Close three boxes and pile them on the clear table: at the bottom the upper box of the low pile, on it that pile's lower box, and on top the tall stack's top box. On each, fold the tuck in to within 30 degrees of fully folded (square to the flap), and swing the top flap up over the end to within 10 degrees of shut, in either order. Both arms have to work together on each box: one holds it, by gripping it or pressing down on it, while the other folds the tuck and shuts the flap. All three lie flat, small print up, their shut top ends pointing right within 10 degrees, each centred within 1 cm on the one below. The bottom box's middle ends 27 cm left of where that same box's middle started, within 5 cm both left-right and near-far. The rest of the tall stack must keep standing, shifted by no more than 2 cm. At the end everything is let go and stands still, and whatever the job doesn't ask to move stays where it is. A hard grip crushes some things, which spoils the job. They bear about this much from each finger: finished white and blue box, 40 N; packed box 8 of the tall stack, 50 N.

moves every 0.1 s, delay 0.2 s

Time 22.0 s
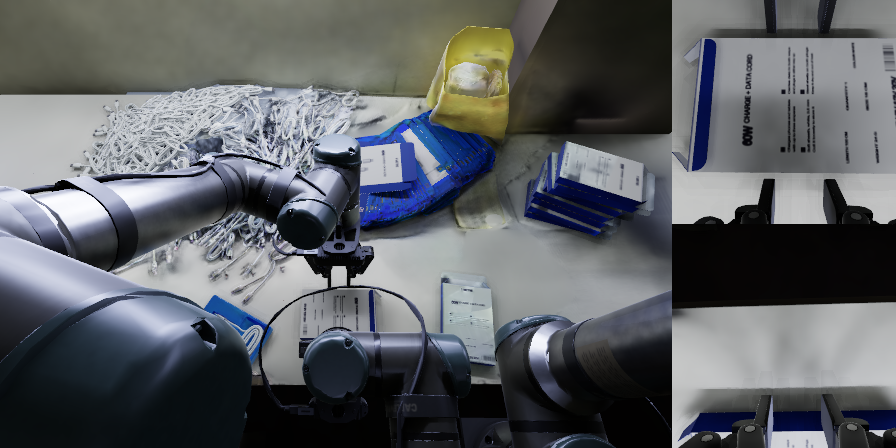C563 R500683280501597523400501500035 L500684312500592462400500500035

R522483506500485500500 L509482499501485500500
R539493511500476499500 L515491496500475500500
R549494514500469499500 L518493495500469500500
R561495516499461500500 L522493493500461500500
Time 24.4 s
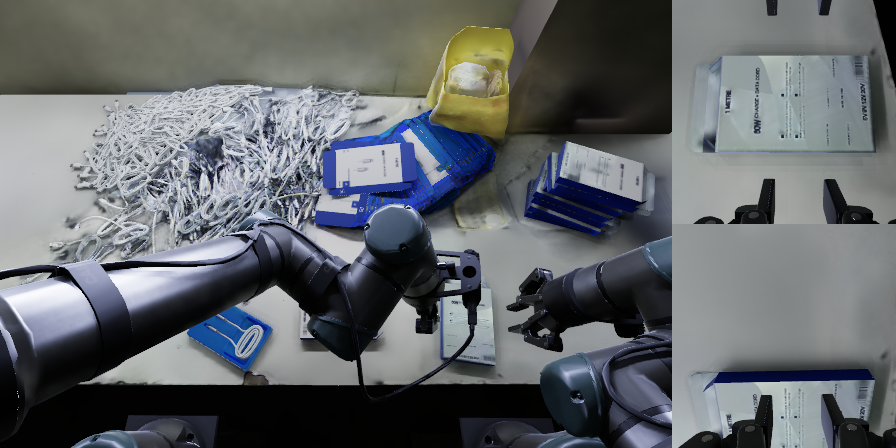C563 R580670290478598503487501401035 L545670295537593495487500401035

R501514500 L504514500
R502530500 L507529499
R502539499 L509538498
R501539499 L507538498
R500529499 L503529499
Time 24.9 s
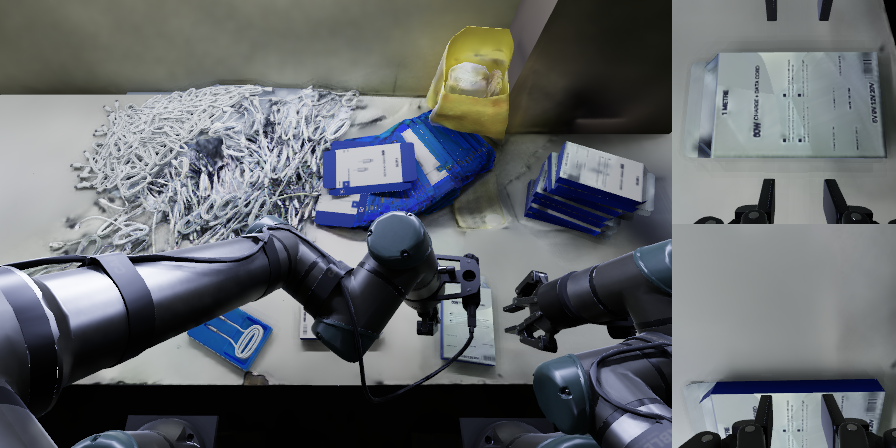C563 R581679290478597504487501401035 L547679295537593495487500401035

R496516500 L503516499
R494509499 L506508498
R494503499 L506502499
R497501499 L504500500
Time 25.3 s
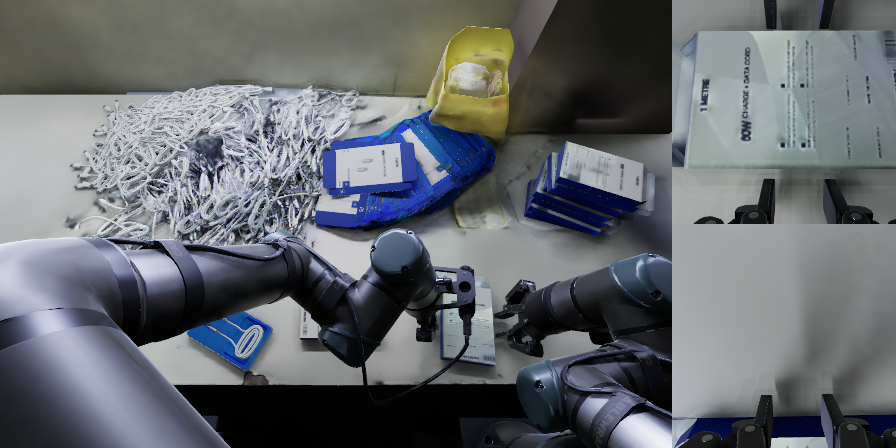C563 R580686291478597503487501401035 L549687294537593495487500401035

L502499500
R499500500 L502499500
R498500500 L503499500
R497500500 L503499500
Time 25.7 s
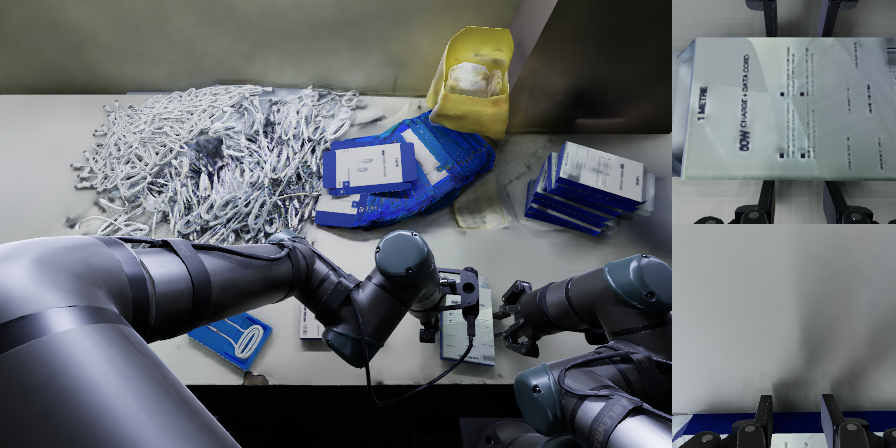C563 R579687290478598503487500401035 L550687294537593495487500401035

R498496500 L503495500
R498492500 L503491499
R498482500 L503481499
R498476501 L503474500
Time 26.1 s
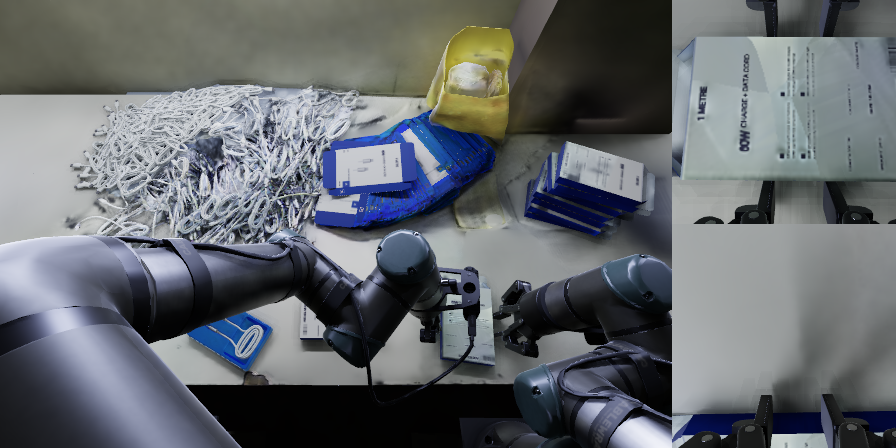C563 R579686290479598503487500401035 L550686294536593495487499401035

R498477501 L503475501
R498483501 L503481500
R498491501 L503490500
R498496501 L503494500
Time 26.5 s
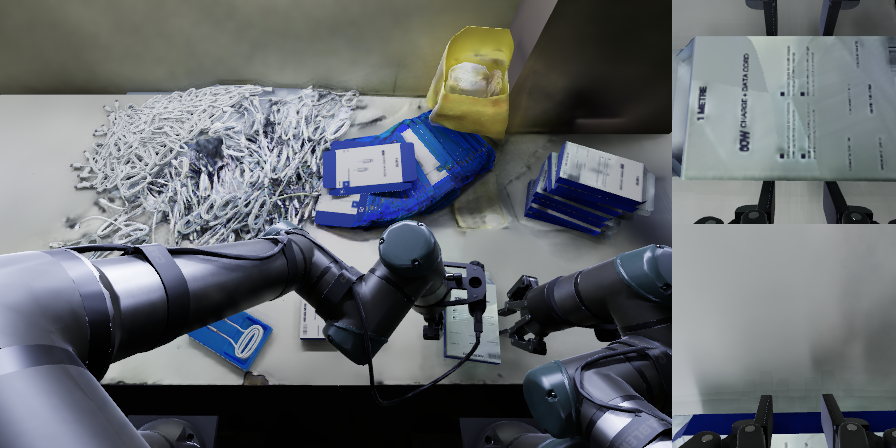C563 R579679290479598503487500401035 L550679294536593495487499401035

R498499501 L503497500
R498499501 L503497500
R498499501 L503497500
R498499501 L503497500
R498499501 L503497500
R498499501 L503497500
R498499501 L503497500
R498499501 L503497500
R498499501 L503497500
R498499501 L503497500
R498499501 L503497500
R494498502 L500497502
R491498503500501501500 L497497504500502499500
R482498505500504501500 L489496508500504499500
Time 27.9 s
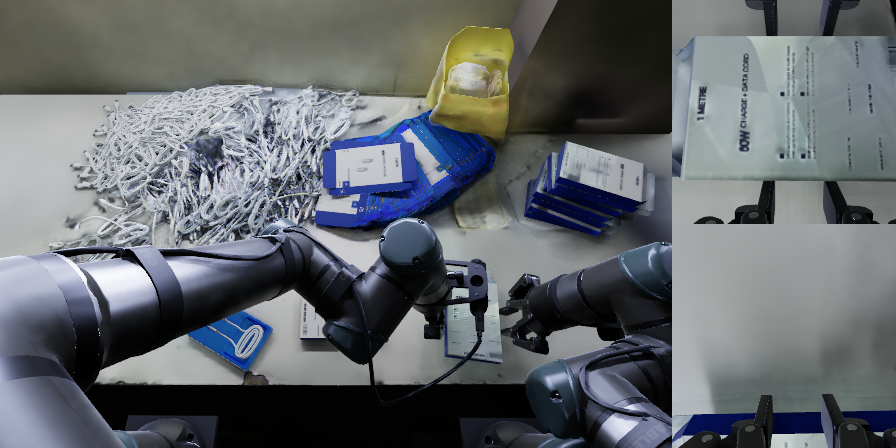C563 R579678290479598503487500401035 L549678294536593495487499401035

R476498506500506501500 L484495511500507499500
R467498506500510501500 L475495515500510499500
R463497506500512501500 L472495517500513498500
R458497504500516501500 L468495518500516498500
